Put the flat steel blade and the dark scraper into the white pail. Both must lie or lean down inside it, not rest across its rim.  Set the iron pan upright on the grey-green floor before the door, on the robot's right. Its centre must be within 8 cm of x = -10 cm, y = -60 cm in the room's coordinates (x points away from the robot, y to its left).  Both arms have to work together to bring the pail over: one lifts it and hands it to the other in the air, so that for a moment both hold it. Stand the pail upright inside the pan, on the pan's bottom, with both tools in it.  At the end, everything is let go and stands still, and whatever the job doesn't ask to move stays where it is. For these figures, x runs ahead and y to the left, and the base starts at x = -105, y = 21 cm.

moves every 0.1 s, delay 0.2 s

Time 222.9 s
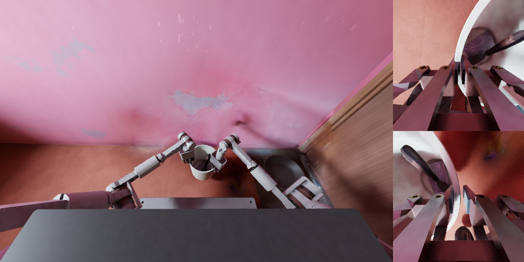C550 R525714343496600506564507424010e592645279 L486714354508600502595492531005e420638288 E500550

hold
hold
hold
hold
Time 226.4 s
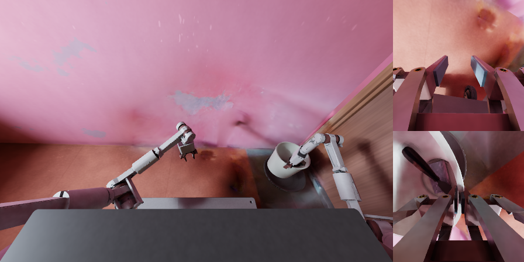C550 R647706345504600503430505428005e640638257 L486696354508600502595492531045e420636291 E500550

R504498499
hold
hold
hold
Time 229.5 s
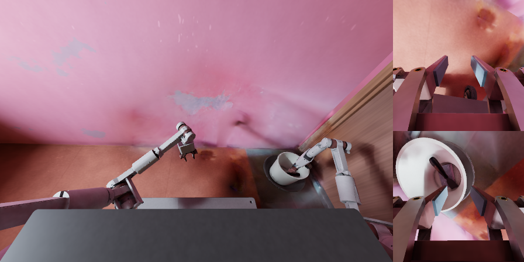C550 R656714346506600505424508435045e637640256 L486696354508600502595492531045e420636291 E500550

hold
hold
hold
hold
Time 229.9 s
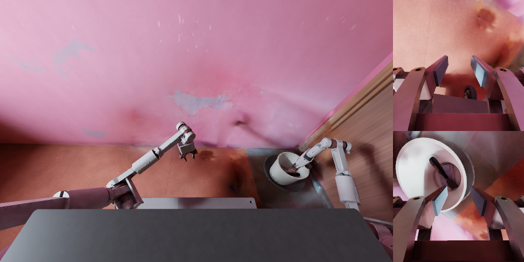C550 R656714346506600505424508435045e637640256 L486696354508600502595492531045e420636291 E500550

hold
hold
hold
hold
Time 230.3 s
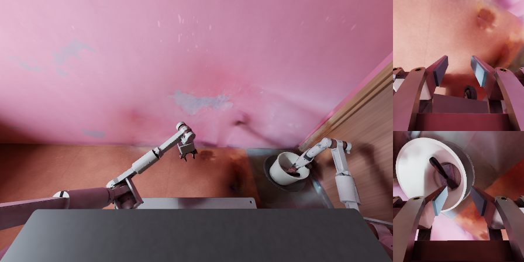C550 R656714346506600505424508435045e637640256 L486696354508600502595492531045e420636291 E500550

hold
hold
hold
hold
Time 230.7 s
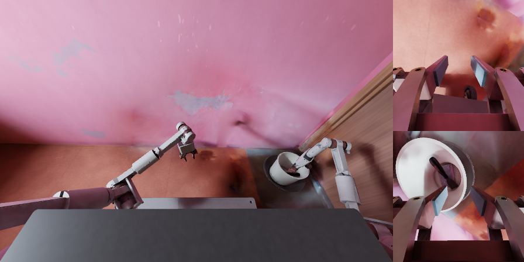C550 R656714346506600505424508436045e637640256 L486696354508600502595492531045e420636291 E500550

done
